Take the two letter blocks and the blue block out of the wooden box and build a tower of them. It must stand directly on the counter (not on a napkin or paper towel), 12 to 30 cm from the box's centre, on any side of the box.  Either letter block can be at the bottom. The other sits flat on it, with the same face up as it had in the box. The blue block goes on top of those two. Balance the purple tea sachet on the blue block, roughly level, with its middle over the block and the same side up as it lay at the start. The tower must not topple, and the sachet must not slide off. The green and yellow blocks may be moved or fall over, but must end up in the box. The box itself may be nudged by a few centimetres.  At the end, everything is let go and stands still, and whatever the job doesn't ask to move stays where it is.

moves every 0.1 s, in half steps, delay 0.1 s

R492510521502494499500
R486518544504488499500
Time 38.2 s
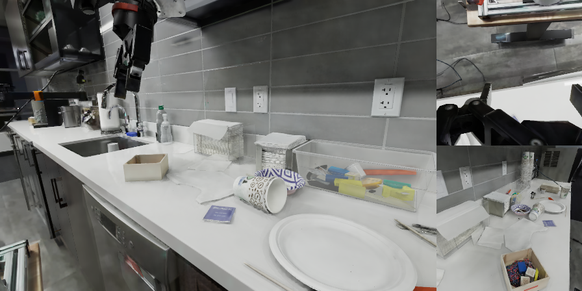C513 R456501354485595474440512579088e366431309

R476528568506482500500
R472534581508478500500
R471538586508478500500
R472538588508476500500
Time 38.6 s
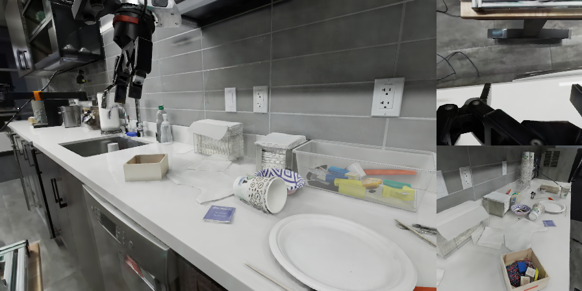C513 R453505362487596475434511574088e367431309

R472538588508476500500
R472538588510476499500
R472538588511476501500
R471536586511476501500
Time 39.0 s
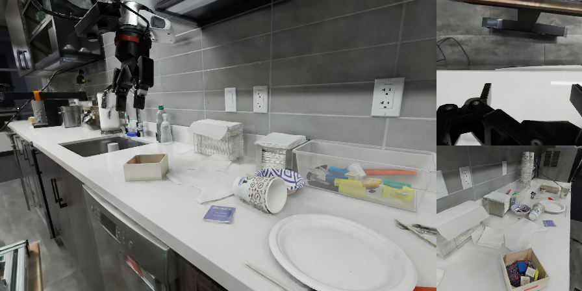C513 R449510375491597477426509567088e369430310

R471536586509476502500
R472536588509476502500
R470538588509476502460
R470538588509476502460
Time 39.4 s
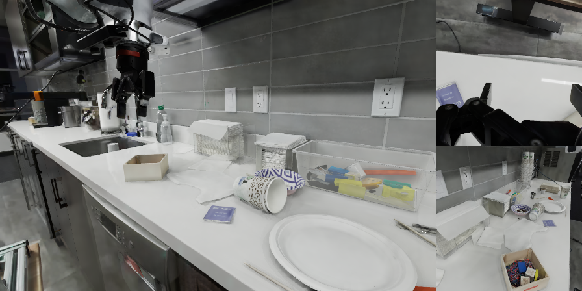C513 R445515387493598480419506558087e372429312

R470538588509474502460
R470538588511474501467
R471536590511476501476
R471536590509476502485
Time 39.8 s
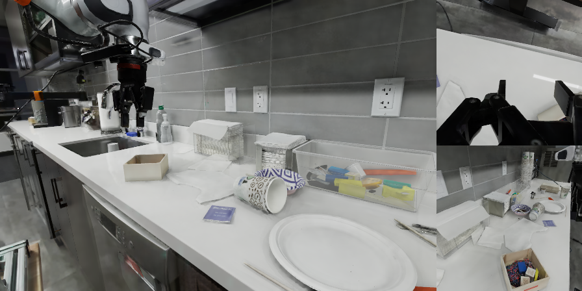C513 R440521399496598483413505549054e375428316

R471534590509476502494
R471534592509476502500
R472532594509474503500
R472530596509474503500
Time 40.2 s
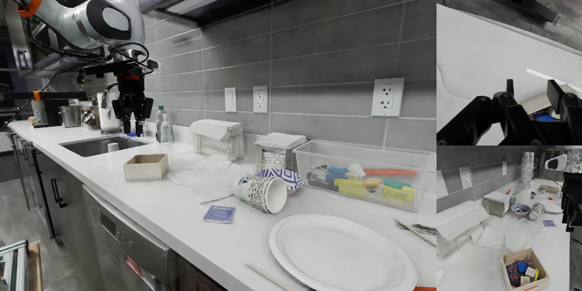C513 R436527411498599486408504539042e379427320

R473530598509476503500
R473530600509476503500
R472530600509476503500
R472532600509476503500
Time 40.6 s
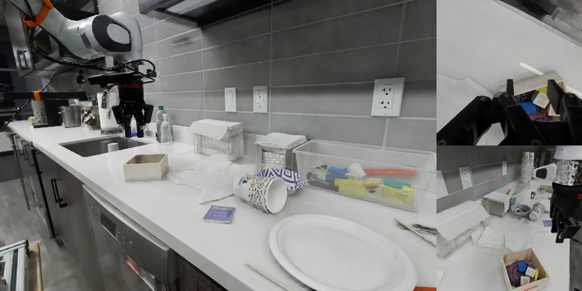C513 R432532423500600490404503528042e383427327

R471532598507476504500
R471532598507474502500
R473532600507474502500
R476530595507476502500
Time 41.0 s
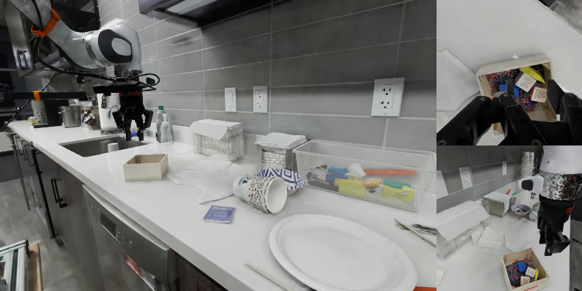C513 R427537435500600494401501517042e388428334

R487522575506480500500
R490518566504482499500
R492514559504484499500
R493512554504486499500
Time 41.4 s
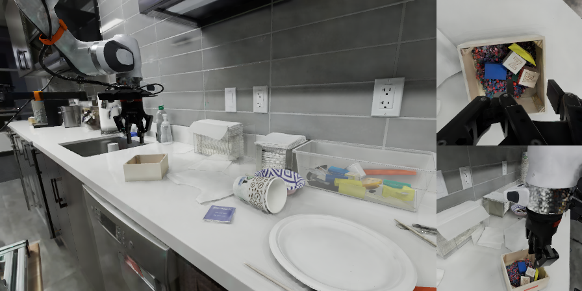C513 R424541445499600497400500508042e392429341

R492510550504486499500
R496508541504488499500
R498506536504490499500
R499504532504492499500
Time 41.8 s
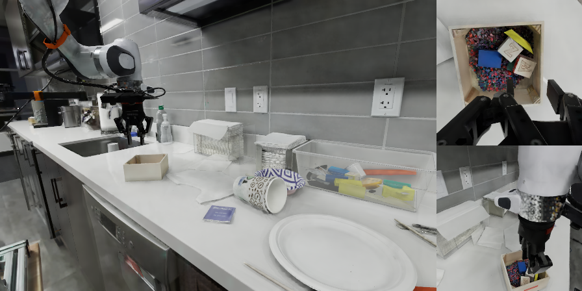C513 R422543450499600498400499504042e394430345

R499504532503492497500
R497504532503490497500
R497504532501490498500
R498502528502492499500
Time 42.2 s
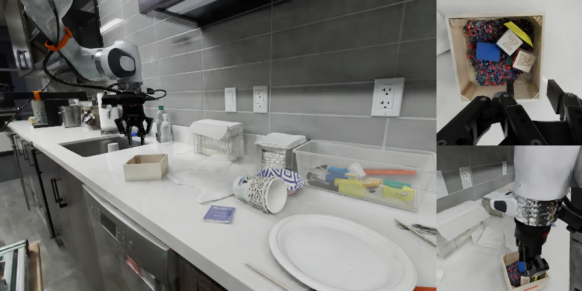C513 R421544453500600499400500501042e395431347

R501500523502494499500
R503498518
R503498516
R502496514
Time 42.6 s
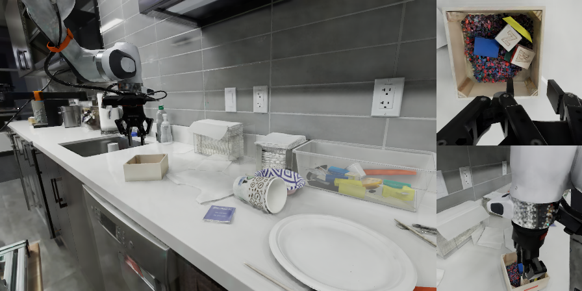C513 R421545454499600499400499500042e395431348

R502496514
R502498512
R500500508
R501500504
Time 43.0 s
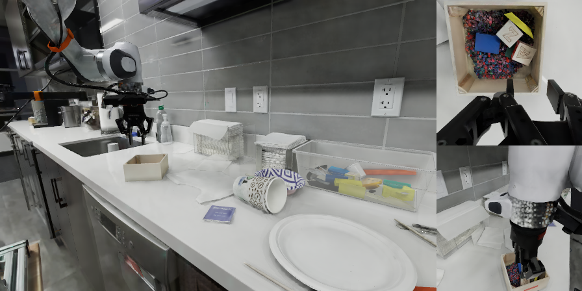C513 R421545456500600500400500499042e396431349

hold
hold
hold
hold
R499512482500500500460
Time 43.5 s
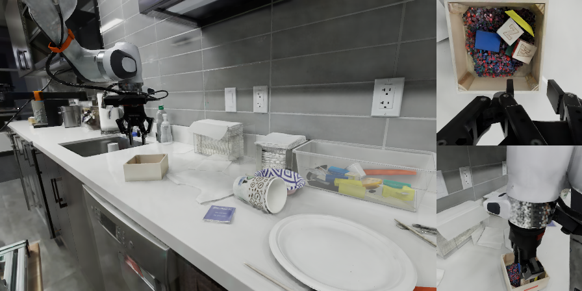C513 R421545456500600500400500498043e396431349

R498526465500498500460
R496548457500498500463
R496564453500498500472
R499574461500500500481
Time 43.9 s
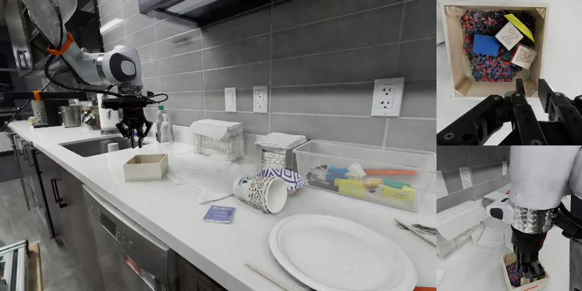C513 R420548454500600500400500497018e396432349

R504578472500500500490
R506572479
R508566485
R507550488
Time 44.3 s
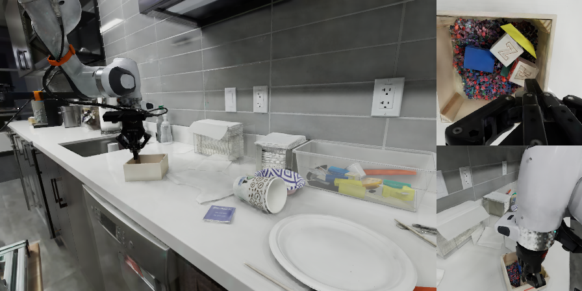C513 R420559451499600500400499495002e397432352

R507538489
R507530489
R507530488
R506530486
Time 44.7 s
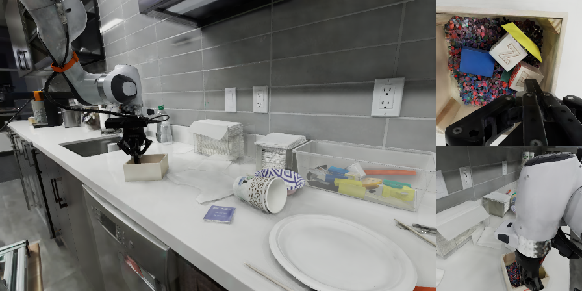C513 R420563452499600500400499494002e399434354

R506530484499506498497
R507530489498506499497
R511530497498506501498
R514530504498506501500
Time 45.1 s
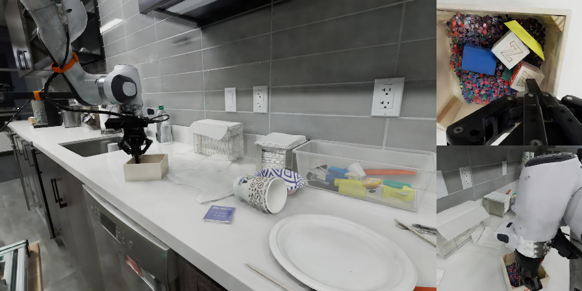C513 R420563452500600501400500494000e399434354

R518528511498506501500
R520530517498506501500
R520530519496506501500
R524530516496506501500
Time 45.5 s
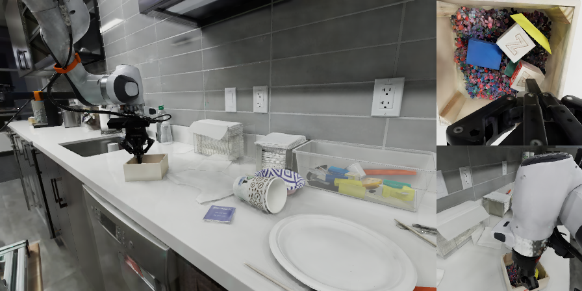C513 R422563455501600502400501494000e400434355

R524530512496506501500
R529530500494506502500
R531530493494506502500
R533530486494506502500
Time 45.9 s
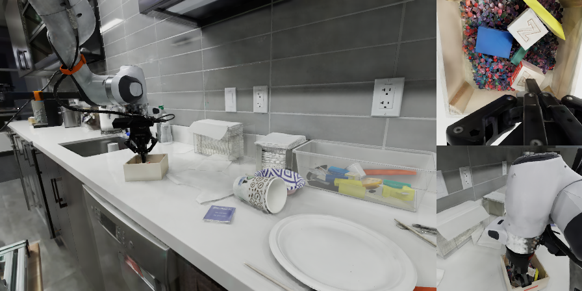C513 R425563458501600503400501495000e402436357

R536530481492504502500
R529530479492504502500
R521530479492502502500
R504510480492502502500
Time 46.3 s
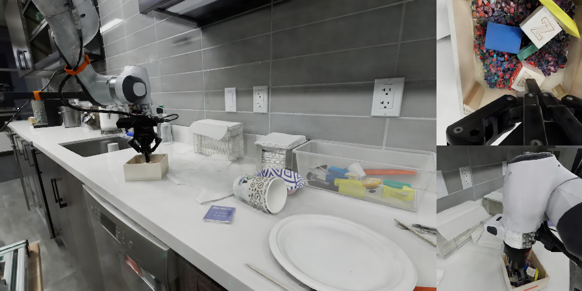C513 R428563458502600503400502496000e403436358

R492490479492500502500
R492484479492500502500
R492478481492500502500
R493478483495526504540
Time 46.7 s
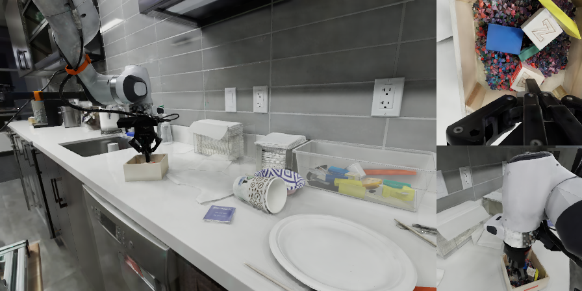C513 R428563458501600502400501496000e403436358

R495480483497550503540
R495484483497572503540
R494486481497582503531
R492488481497562503523
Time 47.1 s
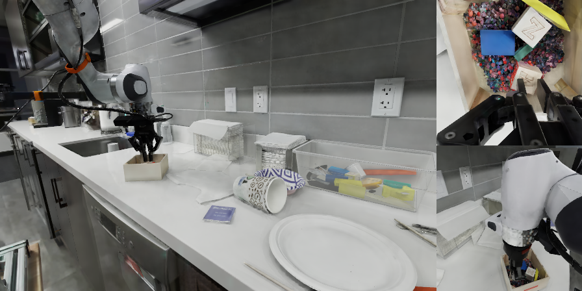C513 R429562458501600502401501517024e403436358

R492488481497540503515
R492488481497522503506
R494488481497514503500
R494488481497510503500
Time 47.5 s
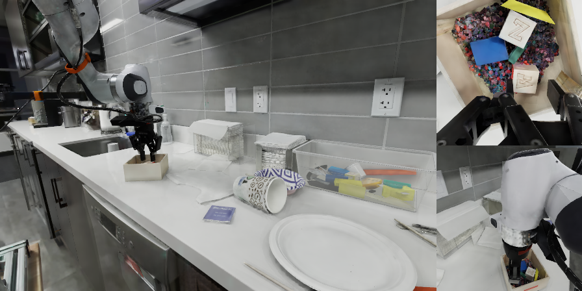C513 R428562458501600502406500535043e402436358

R495488483496506501500
R496490487
R495496489
R498502492
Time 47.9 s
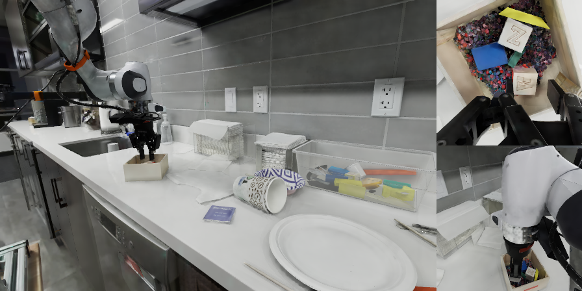C513 R428560457500600500408500538043e401435357

R498504494
R501504498
hold
hold
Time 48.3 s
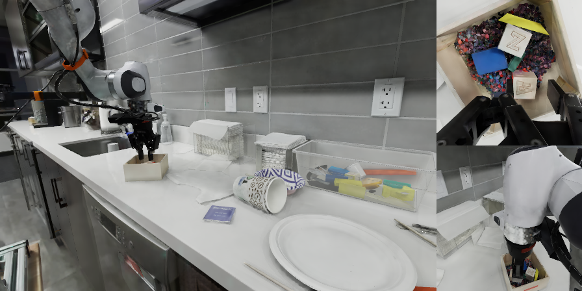C513 R427560455500600499408501538043e401435356

R501500504
R501500504
R501500504
R501500504
R501500504
R501500504
R501500504
R501500504
R501500504
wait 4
R505502503500504500500
R507504502500508500500
R507512504500508500500
R507520504500508500500
R507526504500508500500
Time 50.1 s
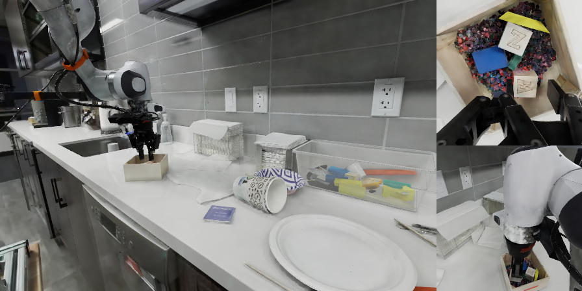C513 R428560456501600500408500539043e401435356

R506532505498506501500
R505530503498506501500
R504528499
R503524497
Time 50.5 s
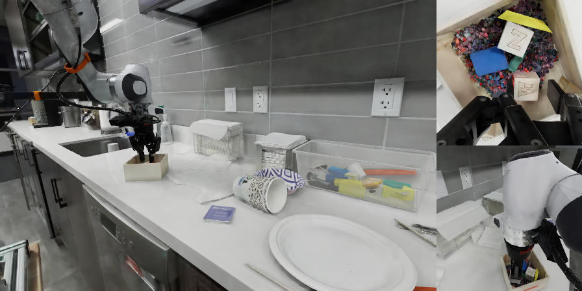C513 R428563456500600500408500540043e402436357

R503522495
R503518495
R505514494
R505512496
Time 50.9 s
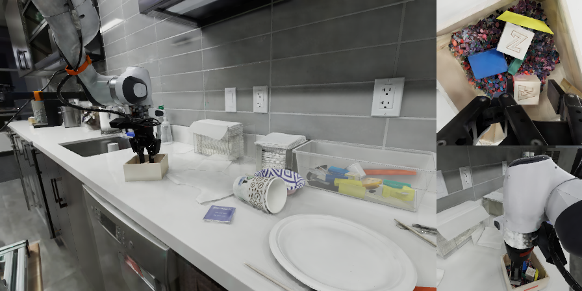C513 R428564456499600500408499540043e402436358

R505510496
R505510496
R505510496
R503510497
R504508499
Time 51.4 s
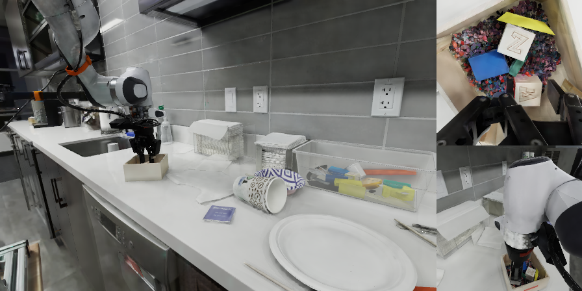C513 R428565455500600500409500541043e403436358

R502504499
hold
hold
hold
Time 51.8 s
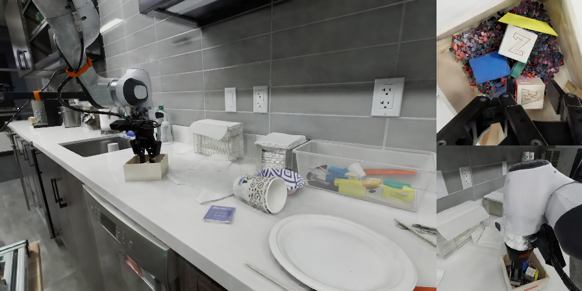C513 R428566455500600500409500542043e403437359

hold
R500498500500500500460
R500498500500500500460
R500498500500500500460
R500498500500500500469
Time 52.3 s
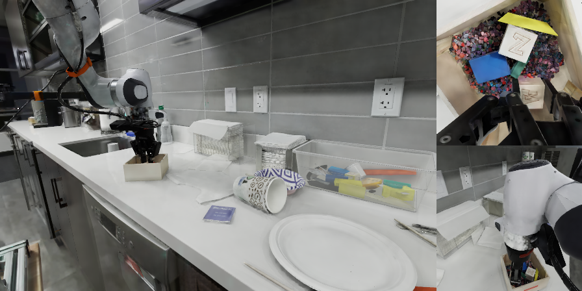C513 R428566455500600500409500542030e403437359

R500498500500500500471
R500498500500500500471
R500498500500500500471
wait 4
R500474500
R500448500
R499420498
R498402492
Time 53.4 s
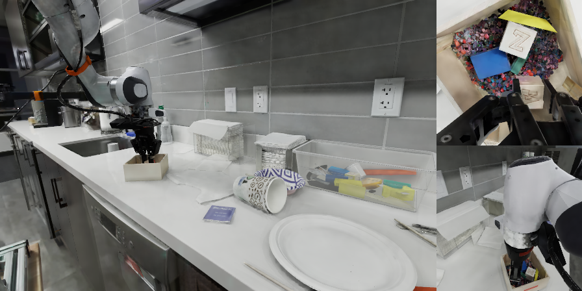C513 R429563456501600501409501542029e402436357

R500404471499506502490
R505412453497512505490
R512440428497518505490
R518466407497522505490
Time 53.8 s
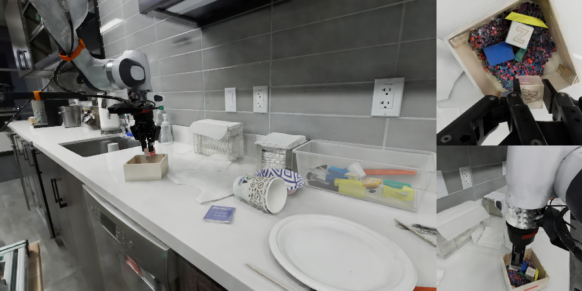C513 R431550454502600501411502545029e398432351

R520488392497524505490
R518498386497526505490
R516500387499526504490
R515498391501526504490
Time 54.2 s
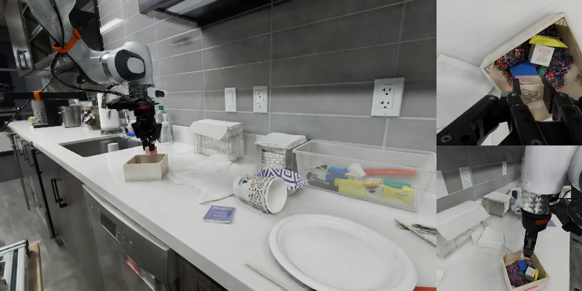C513 R436547441501600499416502555029e395429342

R517498395503526503490
R517496397502526501490
R518500399502526501490
R518502401504526501490
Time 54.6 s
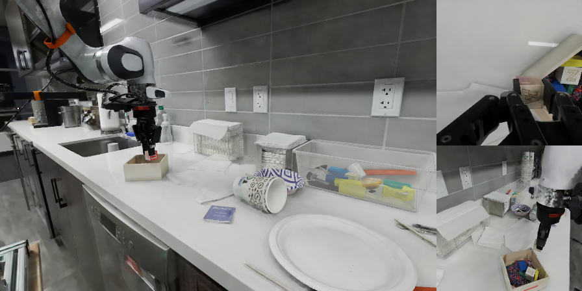C513 R440547427501600498424502565029e390428334

R516518407504526501490
R515532412504526501490
R511554426504526501490
R506566442504524501490
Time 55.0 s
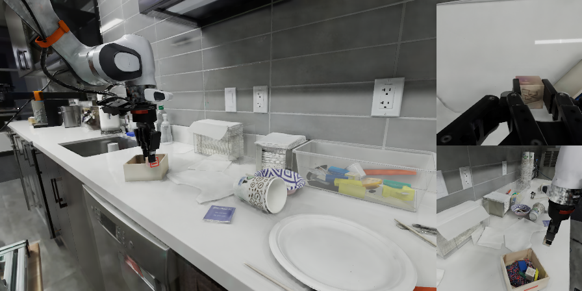C513 R445550413501600498433502574029e387427328

R501556460502518501490
R497552476503516503490
R497548489503514503490
R499548496503512503490
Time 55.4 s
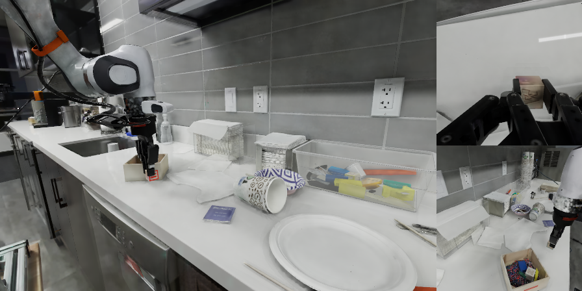C513 R446558407501600499439502580029e387427327

R499546498501510504490
R499540498501508502490
R500534500501506502490
R500530500
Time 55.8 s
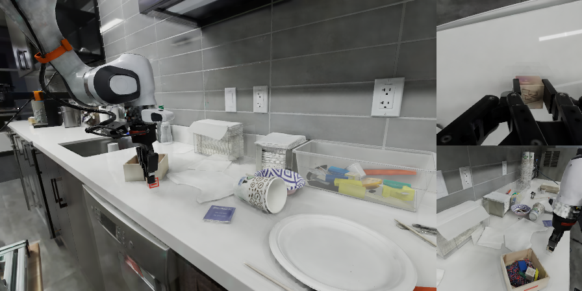C513 R445563406501600499443501582029e389427330

R500528500
R500528500
R499528498
R499522498
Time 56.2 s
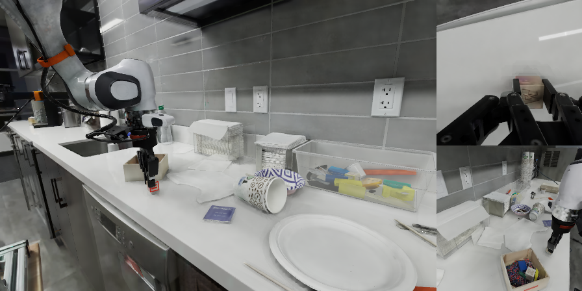C513 R445566406501600500443501582029e391427332

R499516498
R502512499
R502508499
R500508500
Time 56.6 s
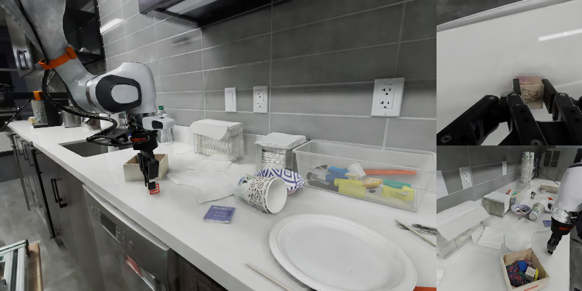C513 R446568406501600500444501583029e392428333

R498506501
R498504501
hold
hold
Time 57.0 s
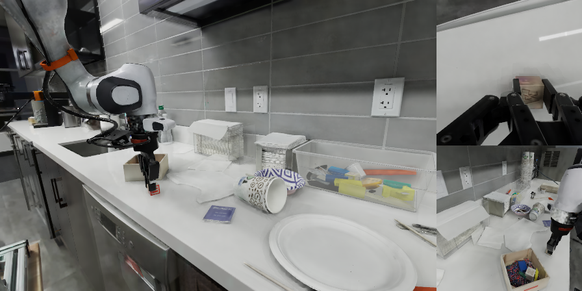C513 R446568406500600500444501583029e393428334

hold
R498500501501500502523
R498500501501500502523
R498500501501500502523
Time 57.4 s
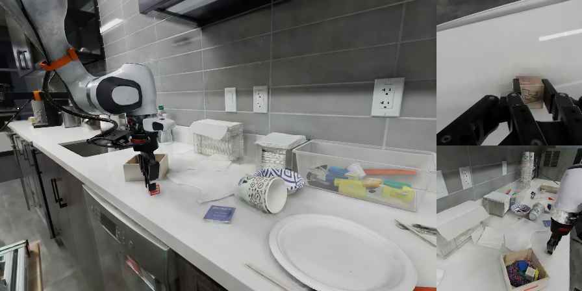C513 R446568406501600500444501583029e393428334

R498500501500500500515
R498498501500500500507
hold
hold
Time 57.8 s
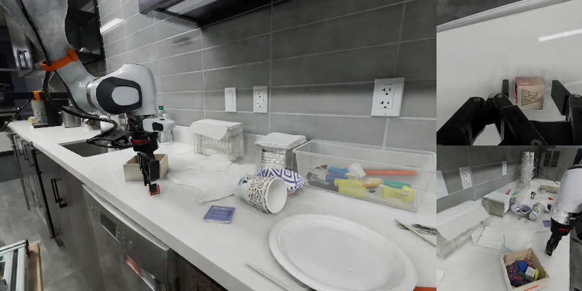C513 R446569406500600500444501583052e392428333

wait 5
R500474500
R500448500
R497422505500496500500
R494402508500492500500
R480410531501486502500
R469426549499484502500
